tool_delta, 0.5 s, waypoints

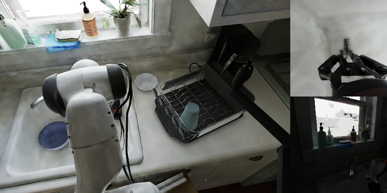R -238 1005 566, 0 100 0, 15 0 -99, 32. Camera 835, 0 78 62, 100 0 0

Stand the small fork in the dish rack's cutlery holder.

R500501499500500500468
